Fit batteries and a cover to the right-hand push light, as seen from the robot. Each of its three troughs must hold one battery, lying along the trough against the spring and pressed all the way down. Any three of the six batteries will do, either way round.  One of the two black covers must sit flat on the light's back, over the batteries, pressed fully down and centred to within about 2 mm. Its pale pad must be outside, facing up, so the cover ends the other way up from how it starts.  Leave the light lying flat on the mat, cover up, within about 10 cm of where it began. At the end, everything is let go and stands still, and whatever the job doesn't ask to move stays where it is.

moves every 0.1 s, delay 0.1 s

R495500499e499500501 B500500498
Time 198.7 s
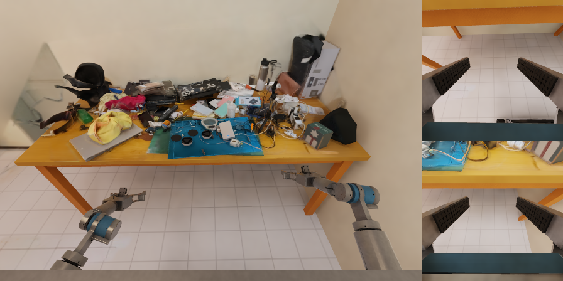C542 R601691395500566575600500500093e605643251 L404708379500570572600502499093e396646237 E500541

R485501498497500502500e496500505 L497500500
R468501495494498504500e490499510 L497500500
R452499491493497505500e485499512
R440497486491497505500e480498514
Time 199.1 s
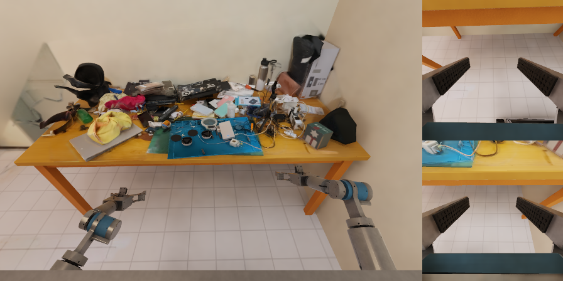C542 R590691393496571571600503502093e602643253 L404708380500570572600501499093e396646237 E500541

R432494480489496505500e476497518
R429489475489496504500e474495519
R428484469488497503500e471493520
R432479464488497501500e469491522
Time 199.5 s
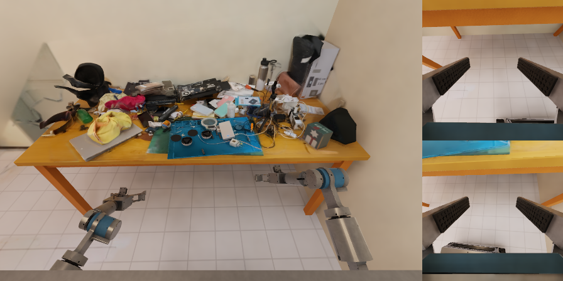C542 R560688383488580558599510507093e592642260 L404708380500570572600501499093e396646237 E500541

R440475461489498499500e470490521
R447472457489499498500e469488520
R457470457491501497500e470487518
R464469457492502496500e472486516
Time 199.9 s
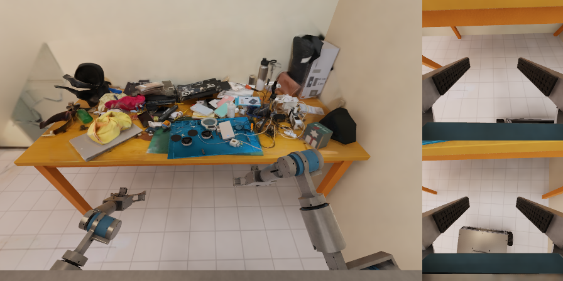C542 R537679368487588545599510508093e580638268 L404708380500570572600501499093e396646237 E500541

R473470458493502495500e474486515
R480471462495503495500e477486512
R487475466497503495500e480488509
R492479472498503496500e484490507
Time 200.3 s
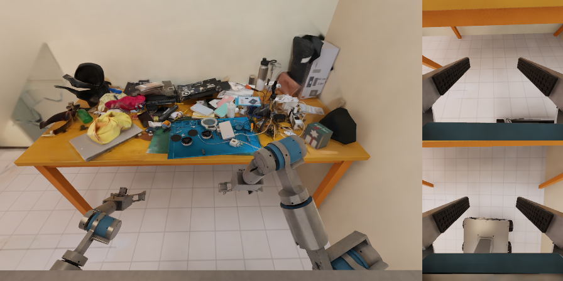C542 R523665348496593536600504503093e568632274 L404708380500570572600501499093e396646237 E500541

R495485480498503497500e489492506
R499491489e494494505
R501497497e498498502
R502500500
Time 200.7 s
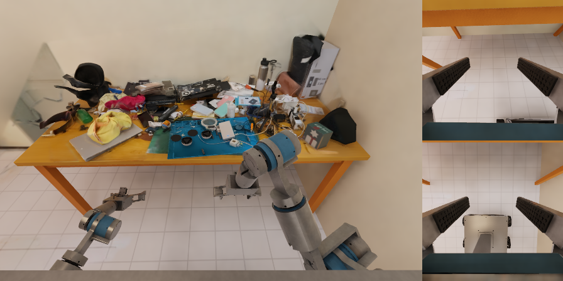C542 R521659341500594535600500500093e563629276 L404708380500570572600501499093e396646237 E500541

R502501501
R502501501
R502501501
R502501501
hold
L502499501e501500502
L508497501498500499500e502500506
L515494502496501499500e503500512
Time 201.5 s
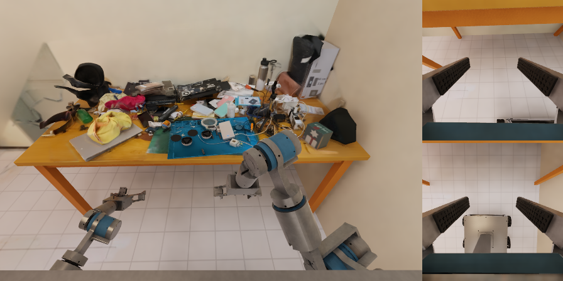C542 R521659341500594535600500500093e563629276 L404708379500570571600502499093e396646238 E500541

L522490503495502498500e504500518
L529487501493503497500e506499522
L535484498491505497500e507498526
L540479496490506498500e508497530
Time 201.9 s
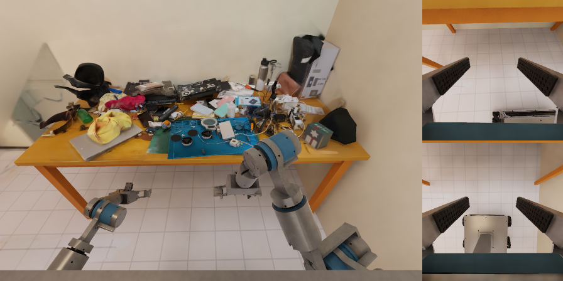C542 R521659341500594535600500500093e563629276 L414704379504577564600498495093e398646245 E500541

L542476492490507499500e509495531
L543472486490509499500e509494531
L542470481490511500500e509492532
L538468477489512501500e510490533
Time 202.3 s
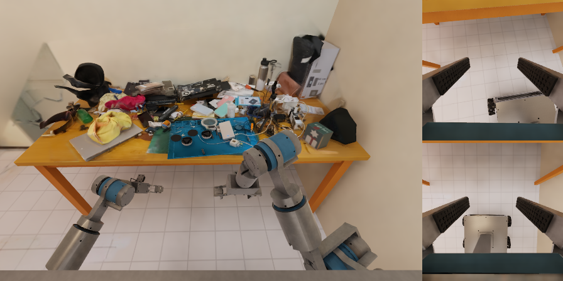C542 R521659341500594535600500500093e563629276 L432693374513586550598495483093e402643259 E500541

L534466474490513502500e510488534
L528466471491513503500e509488531
L520469470491513505500e509487528
L515470472493513505500e509487526
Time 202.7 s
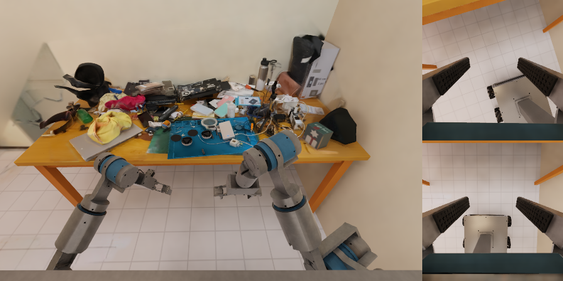C542 R521659341500594535600500500093e563629276 L444681364517592536595495468093e406639270 E500541

L510474475494511505500e507488521
L505480480495508505500e506490518
L502484486497506504500e504492512
L501490491498504502500e502496507
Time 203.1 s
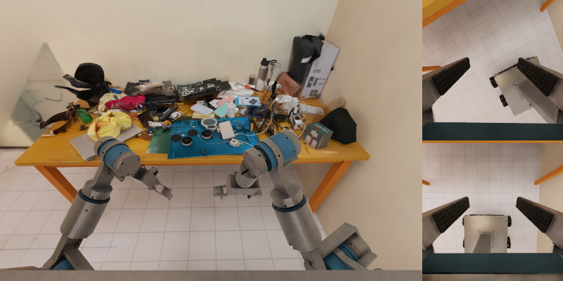C542 R521659341500594535600500500093e563629276 L449670352514596523588499452093e409634280 E500541

L500497496e501499502
hold
hold
hold
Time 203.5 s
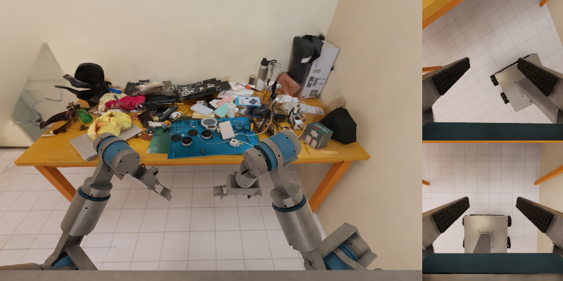C542 R521659341500594535600500500093e563629276 L449668350514597522587499450093e410633282 E500541

hold
B505501500
B510502500
B514503500
B518504500
B519504500
B519504500
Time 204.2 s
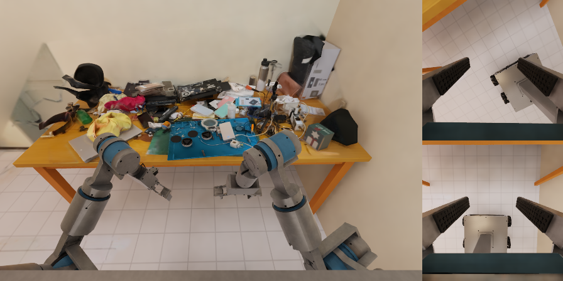C542 R521658343500594535600500501093e563628278 L449667352514597522587499450093e410632283 E500541

B519504500
B519504500
B519504500
B519504500
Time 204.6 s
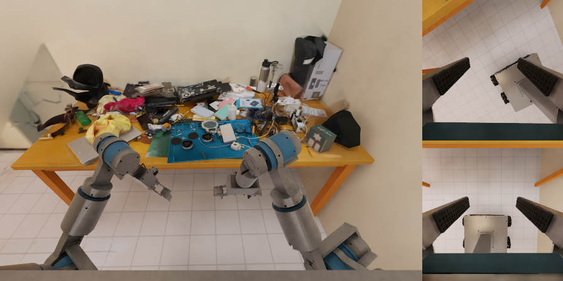C542 R522657344500594535600500501093e565627280 L450666353514597522587499450093e411631284 E500541

B519504500
B519504500
B519504500
B519505500
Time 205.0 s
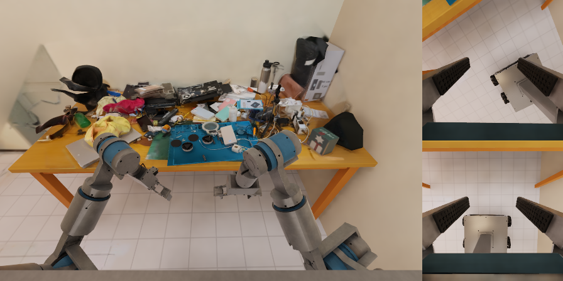C542 R521654343500594535600500501093e564624279 L449663351513597522587499451093e410628282 E500541

B519505500
B520505500
B520504500
B520504500
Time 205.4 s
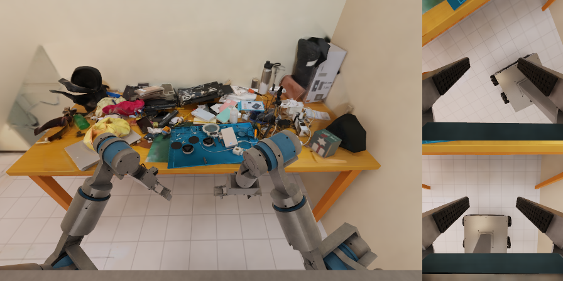C542 R521655344500594535600500500093e563625279 L448664353514597522587499450093e410630284 E500541

B519504500
B519504500
B519504500
B519504500
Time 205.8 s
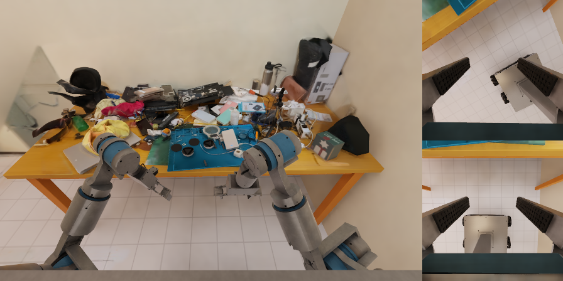C542 R520654342500594535600500501093e562624278 L447662351514597522587499450093e409628282 E500541

B519504500
B519504500
B519505500
B519505500
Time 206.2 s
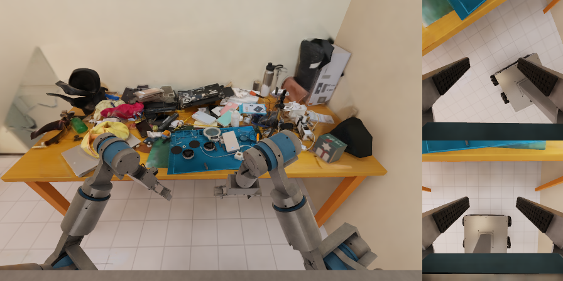C542 R520658349500594535600500501093e562627284 L448666358514597522587499450093e409632289 E500541

B519505500
B519504500
B519504500
B519504500
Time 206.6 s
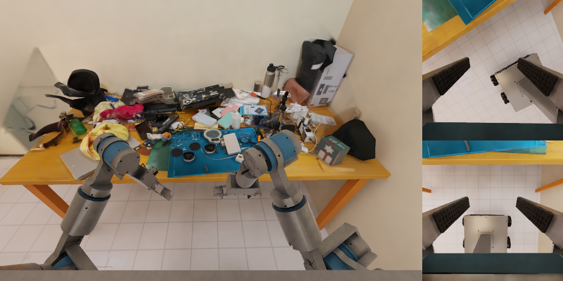C541 R521655345500594535600500501093e564625280 L449664353513597522587499451093e411629284 E500541

B519504500
B519504500
B519504500
B519504500
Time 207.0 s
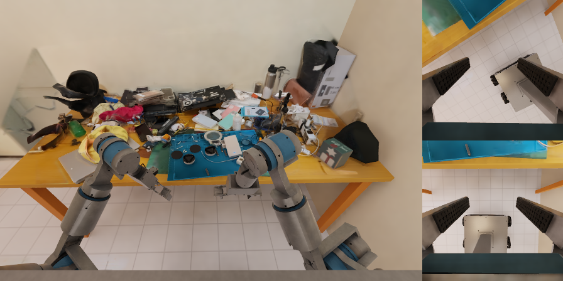C542 R521655345499594535600500501093e564625280 L448664353513597522587499451093e410630283 E500541

B519504500
B519505500
B519505500
B520505500
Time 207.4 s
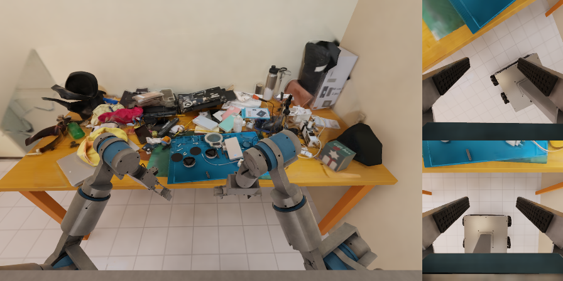C542 R522654343500594535600500500093e564624278 L449663352514597522587499450093e411628283 E500541

B520504500
B520504500
B519504500
B519504500
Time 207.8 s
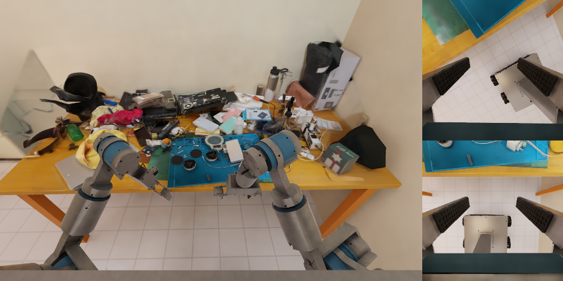C542 R521656343500594535600500500093e563626278 L449665352514597522587499450093e410630283 E500541

B519504500
B519504500
B519504500
B519504500
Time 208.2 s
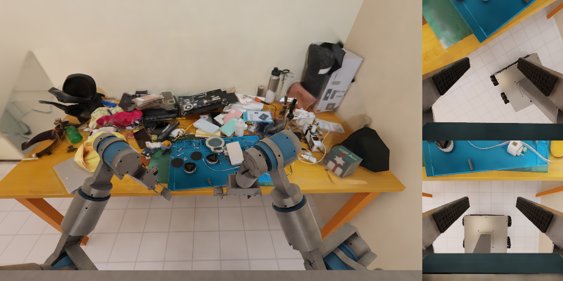C542 R522655341500594535600500501093e564625276 L450664350514597522587499450093e411629281 E500541

B519505500
B519505500
B519505500
B519504500
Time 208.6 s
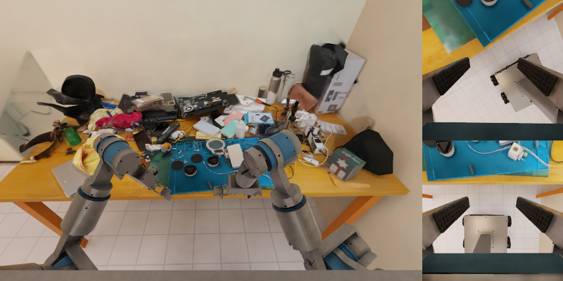C542 R517659344500594535600500500093e559629279 L445668354514597522586499450093e405634285 E500541

B519504500
B519504500
B519504500
B519504500
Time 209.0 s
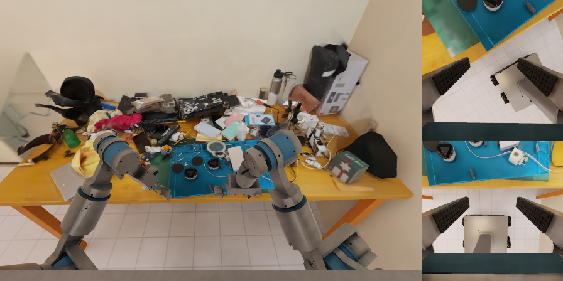C541 R523652345500594535600500501093e566622280 L451661353514597522587499451093e413627284 E500541

B519504500
B519504500
B519504500
B519504500
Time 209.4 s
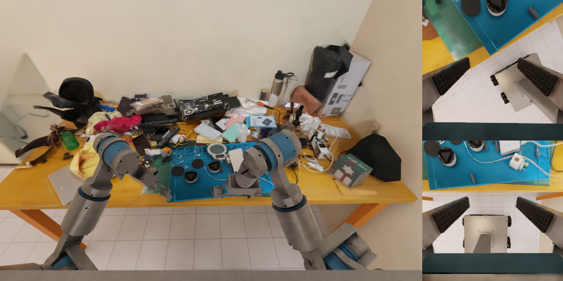C542 R516658345500594535600500501093e559628280 L444667354514597522587499450093e405632285 E500541

B519505500
B519505500
B519505500
B520504500
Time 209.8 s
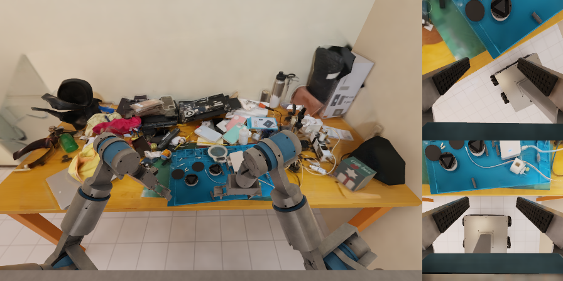C542 R522656342500594535600500501093e564626278 L449665351514597522587499451093e411631282 E500541

B520504500
B520504500
B519504500
B519504500
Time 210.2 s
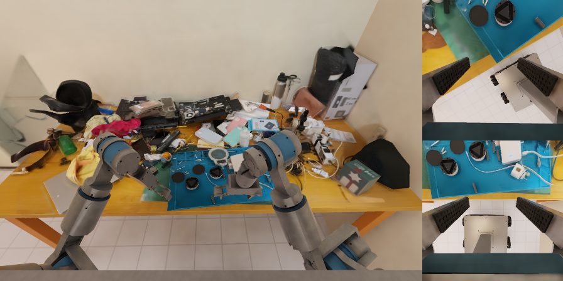C542 R517652344500594535600500501093e559622279 L445661353514597522587499450093e406627284 E500541

B519504500
B519504500
B519504500
B519505500
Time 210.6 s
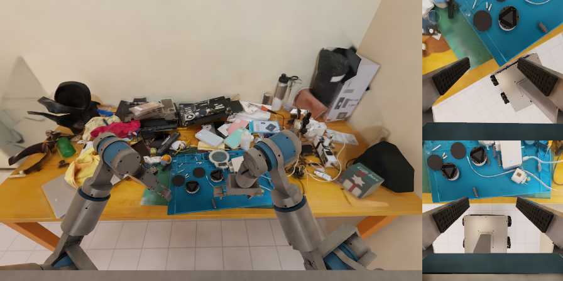C542 R519659343500594535600500500093e561629278 L447668352514597522587499450093e408633284 E500541

B519505500
B519505500
B519504500
B519504500
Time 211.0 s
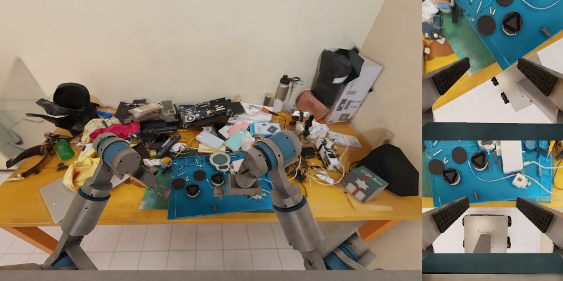C542 R522657339500594535600500501093e565627274 L450666348514597522587499450093e411631279 E500541

B519504500
B519504500
B519504500
B519504500
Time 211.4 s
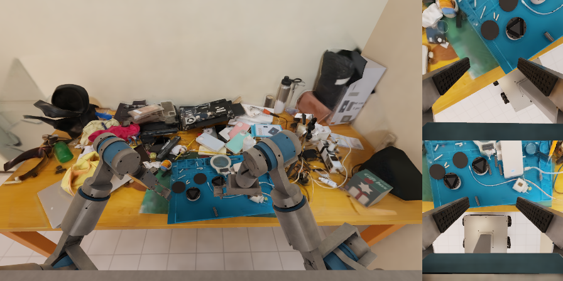C542 R519655344499594535600500501093e562625279 L447664352513597522587499451093e409629283 E500541

B519504500
B519504500
B519504500
B519505500
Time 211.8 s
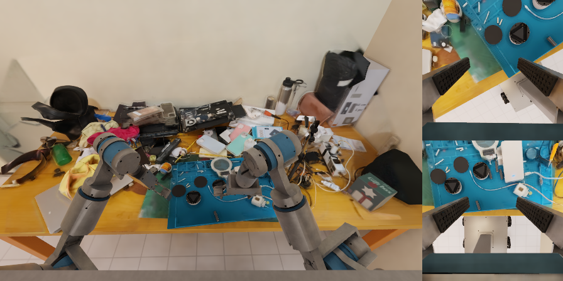C541 R518656340500594535600500500093e560626275 L446665349514597522587499450093e407630280 E500541

B519505500
B519505500
B520504500
B520504500
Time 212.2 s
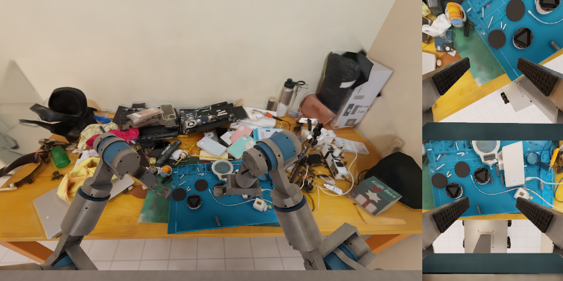C542 R519656341500594535600500501093e561626276 L447665350514597522587499451093e408631280 E500541

B519504500
B519504500
B519504500
B519504500
